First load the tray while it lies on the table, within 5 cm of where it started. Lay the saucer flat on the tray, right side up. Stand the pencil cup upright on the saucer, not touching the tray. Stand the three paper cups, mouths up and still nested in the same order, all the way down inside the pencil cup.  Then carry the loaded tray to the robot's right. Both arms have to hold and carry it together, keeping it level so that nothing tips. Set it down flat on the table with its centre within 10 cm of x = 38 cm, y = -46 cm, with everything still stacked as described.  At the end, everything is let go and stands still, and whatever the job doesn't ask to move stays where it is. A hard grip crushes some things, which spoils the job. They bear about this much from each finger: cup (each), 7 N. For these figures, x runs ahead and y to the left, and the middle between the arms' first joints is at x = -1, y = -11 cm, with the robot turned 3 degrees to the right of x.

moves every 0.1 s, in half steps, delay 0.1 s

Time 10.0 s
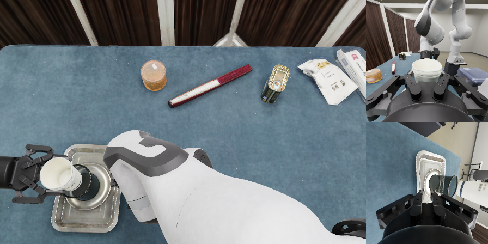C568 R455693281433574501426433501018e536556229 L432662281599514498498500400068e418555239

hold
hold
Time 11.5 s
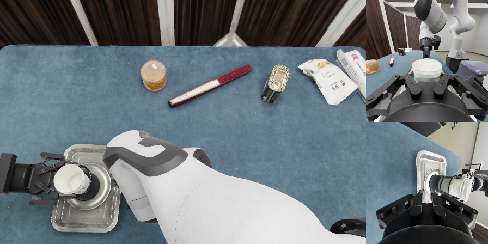C568 R455693281433574501426433501018e536557229 L432680281599514498498500400068e416567254

L500502500500500500517
L500500500500500500514
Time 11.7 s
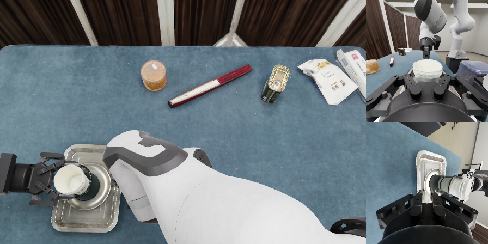C568 R455693281433574501426433501018e536557229 L432681281599514498498500400080e415567255

L498500500500500500505
hold
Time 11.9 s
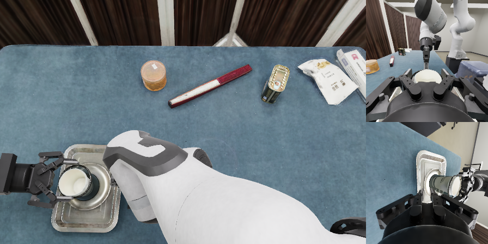C568 R455693281433574501426433501018e536557229 L432681281599514498498500400085e415567255

hold
hold
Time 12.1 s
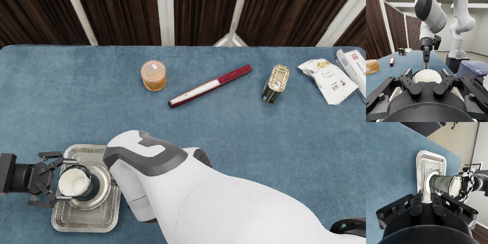C568 R455693281433574501426433501018e536557229 L432681281599514498498500400085e415567255

hold
R500500496500500498509 L476490500498500502500
R501500494500500496509 L452480500
R503500490501500492506 L430480502481486512500
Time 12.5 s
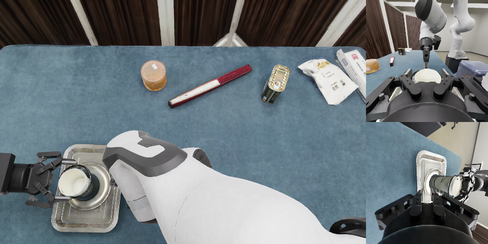C568 R455694281434575501425434501027e536557229 L428679282599515498498499400085e414567254

R503498488499500492500 L428488502466472521500
R505498484499500492500 L446500503462468527500
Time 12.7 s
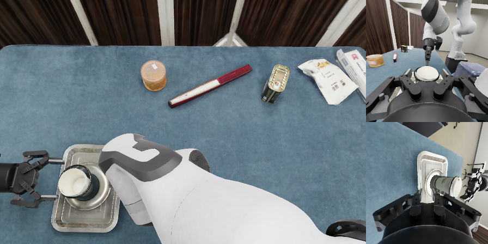C568 R455694280436577501423436502027e535556228 L419678282597522505508486401085e413564250

R505498484501498492500 L459506509460468527500
R508500483501500490500 L475518516458468526460
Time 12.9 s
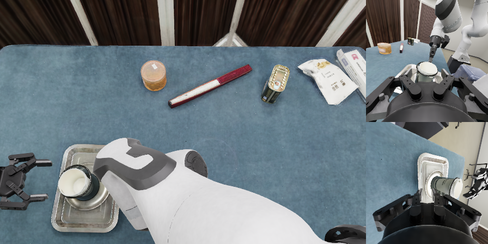C568 R456694279438579500421438501027e535556227 L414679282594533512521473406085e414560245

R506498482499500490500 L482520519458468526460
R506498480501500488500 L490520517460468527460
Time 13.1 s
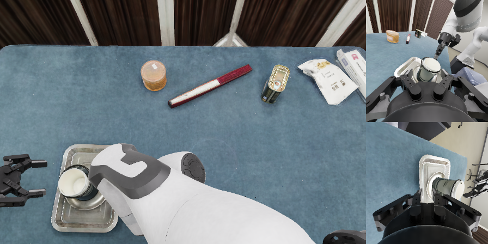C568 R456694277441581500419441501027e534555226 L412681284588544516535461415072e417556241

R506500482501500488500 L490524521459468529460
R506500482501500488500 L494522520460468527463
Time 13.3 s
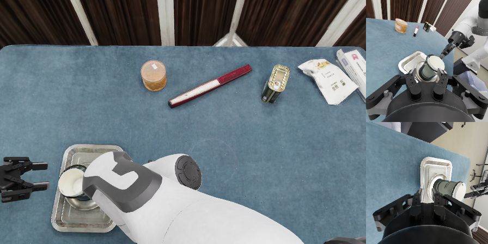C568 R457694276445583501417445501027e533555225 L410684286581555519549453426055e420553236

R506500482499500490500 L492524517458466526472
R510498483499500490500 L490524517458468526481
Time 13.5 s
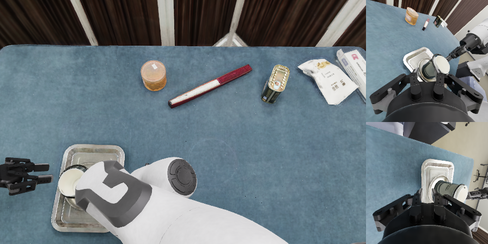C568 R457695274448585501415448501027e533554223 L409686289573566519562448441037e422551232

R508498483499500490500 L490522517458470526490
R507498485501500490500 L490522517458468526500
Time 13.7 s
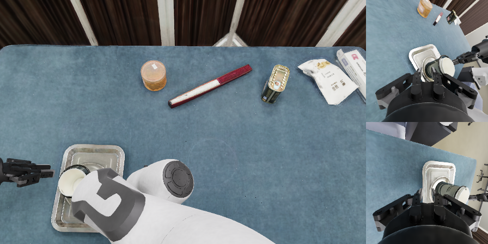C568 R457695272451587500413451501027e533554222 L408689290565575515573446457027e424550230

R505500486501500490500 L488524517459468529500
R507500489501500492500 L491522513462470525500
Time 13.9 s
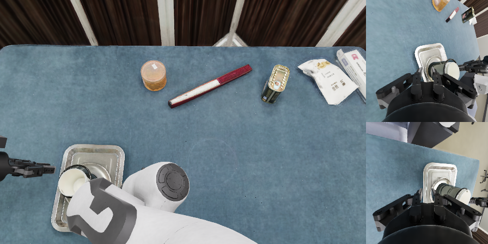C568 R458695271454589501411454501027e532554221 L406691292555583511582449475027e426549230

R505500490499500494500 L491520513464474523500
R505498492 L491514509472480518500
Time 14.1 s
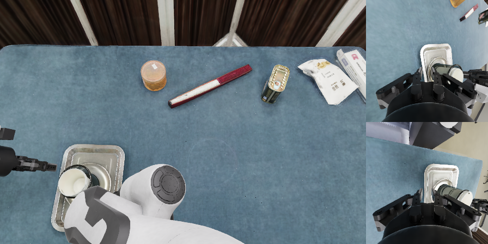C568 R458695270456590501410456501027e532553220 L406694294547588504588453490027e429550232

R505498492500500496500 L493510509481486512500
R504498494 L498504502492494505500
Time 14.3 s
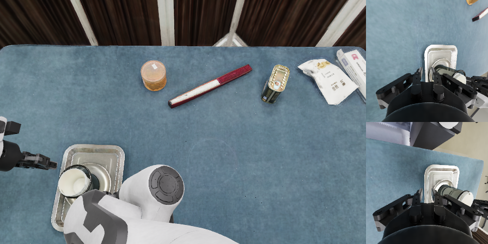C568 R458695270457590500410457501027e532553219 L406695295543590500590457498027e430550233

R502498496 L494502499
R504498498
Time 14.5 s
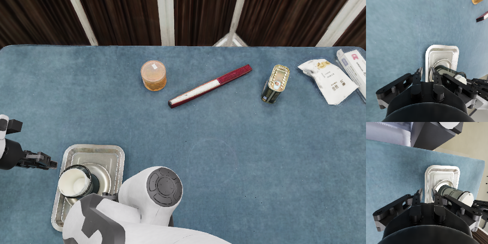C568 R458695269458591501409458501027e532553219 L405695295542591499591458498027e431551234

R504498500
hold
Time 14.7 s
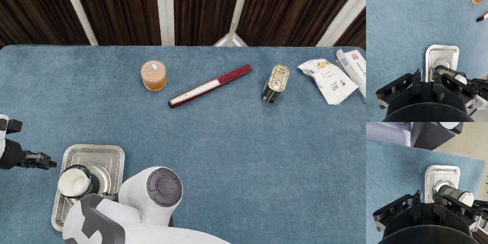C568 R458695269458591501409458501027e532553219 L405695295542591499591458498027e431551234

hold
hold
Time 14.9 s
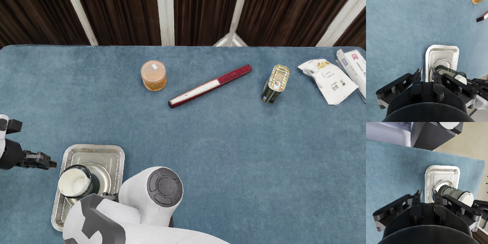C568 R458695269458591501409458501027e532553219 L405695295542591499591458499027e431551234

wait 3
R492518499 L512518501
R484536499 L520536502500502500500
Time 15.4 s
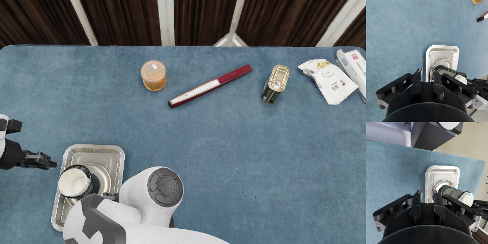C568 R458695269458591501409458501027e531554220 L405695295542591499591458499027e431551235

R478546502 L524546504
R480540504 L518542506
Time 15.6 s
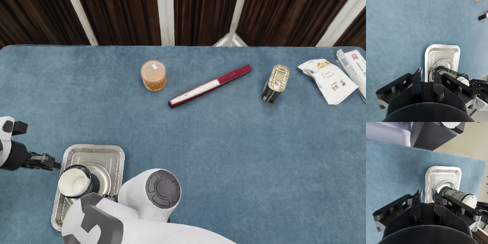C568 R456700268458591500409458501027e529556223 L408701294541591498591459498027e433553238

R484526505 L511526507
R488524503 L508524503
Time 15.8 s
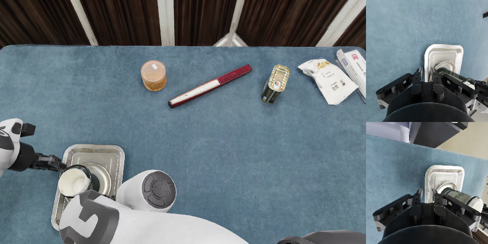C568 R455703269458591501409458501027e527559227 L410703295542591498591458498027e434554241

R492516501500500500473 L506518503500500498473
R496508504500500500473 L504510502500502498473
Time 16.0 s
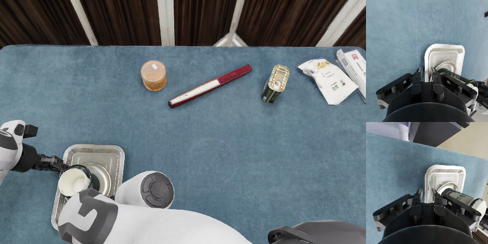C568 R454705269458591500409458501023e526560228 L410705295542591498591458498023e434555243

R498502502500500500477 L500502504500500498477
R498502502500500500487 L500500502500500498485
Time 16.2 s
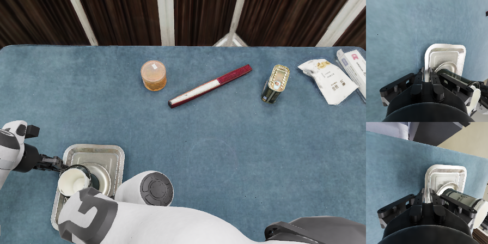C568 R454705269458591500409458501013e526560229 L410705295542591498591458498014e435556243

R498502500500500500487 L502502502500500500487
R498502500500500500487 L502502504500500500487
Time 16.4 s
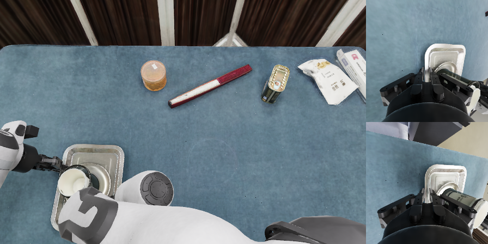C568 R454705269458591500409458501013e526560229 L410705295542591498591458498014e434556243

R498492500 L502492502500500500487
R498482500 L502482502
R498466500 L502466502
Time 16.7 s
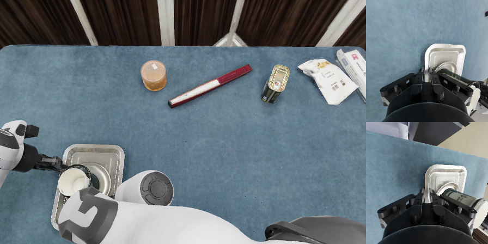C568 R454705269458591500409458501013e526560228 L410705295542591498591458497014e434555243

R498456496 L502456498
R499458494 L502458496
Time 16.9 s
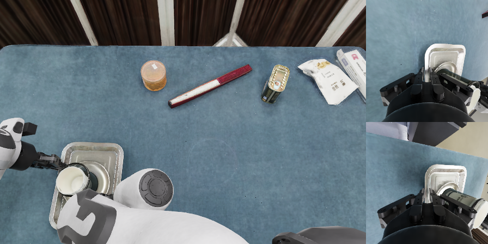C568 R454700270457591501409457501013e528557224 L410700296542591498591458497014e433553238

R501464494 L502464496
R500480496 L504482498
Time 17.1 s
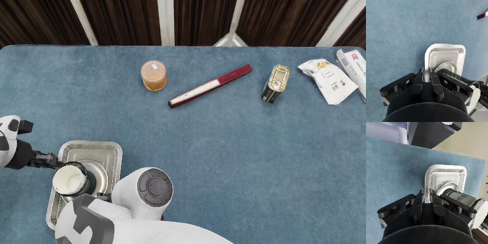C568 R454696269457590501410457501013e529555221 L410696295542591498591458497014e432551235

R500492498 L504494498
hold
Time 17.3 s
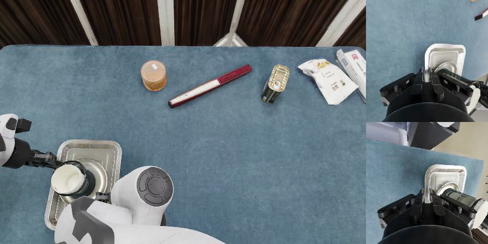C568 R454695269457591501409457501013e530554220 L410695295542591498591458497014e431550233

hold
hold
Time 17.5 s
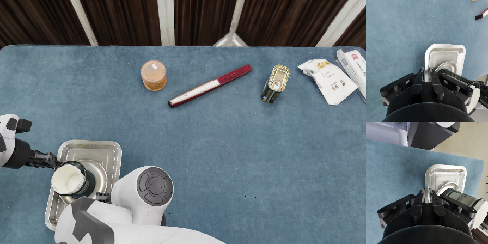C568 R454695269458591500409458501013e530554220 L410696295542591498591458497014e431550233

hold
R514500499 L518500502
R530500501 L534500503
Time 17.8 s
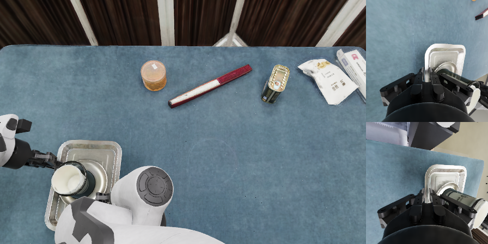C568 R454695269458591500409458501013e530554220 L410696295542591498591458497014e431550233

R548498500 L550498502
R550496500 L554498503
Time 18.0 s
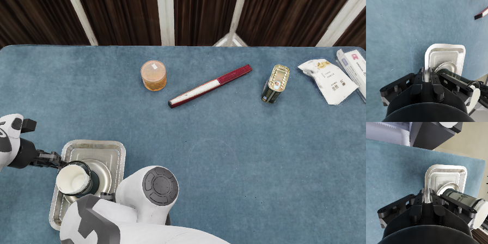C568 R459696270458591500409458501013e532553219 L416696296542591498591458497014e432550232

R566496500 L570498502
R584498501 L588500504
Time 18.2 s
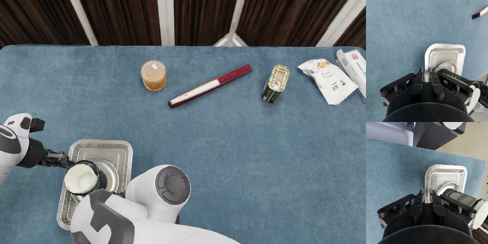C568 R464696270458591500409458501013e533552218 L420696296542591498591458497014e433549231

R608496503 L610498505
R614496504 L618498506
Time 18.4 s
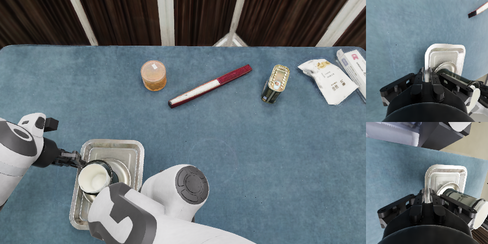C568 R473696270458591500409458501013e537550216 L430696296542591498591458497014e435549229

R618496504 L620498506
R618498502 L620500504
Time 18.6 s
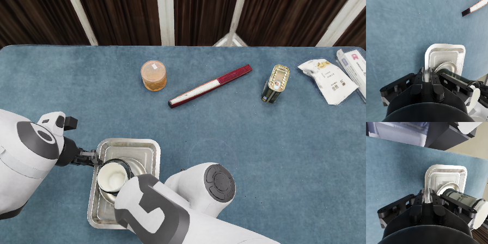C568 R489696271458591500409458501013e542548213 L445696297542591498591458497014e438548227

R616498504 L620500506
R616496504 L618500506
